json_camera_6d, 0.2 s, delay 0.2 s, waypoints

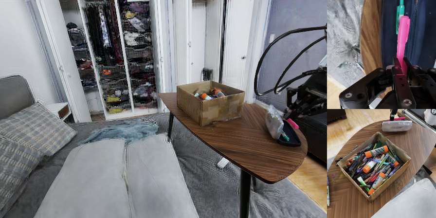R 424 26 538, -25 76 60, -88 -44 19, 10. Camera 315, -4 -92 -40
{"arm": {"position": [0.424, 0.026, 0.538], "rotation": [-0.413, 0.481, -0.773, -0.876, -0.443, 0.192], "gripper": 0.010}}

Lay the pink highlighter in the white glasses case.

{"arm": {"position": [0.426, 0.023, 0.538], "rotation": [-0.414, 0.513, -0.752, -0.877, -0.446, 0.179], "gripper": 0.000}}
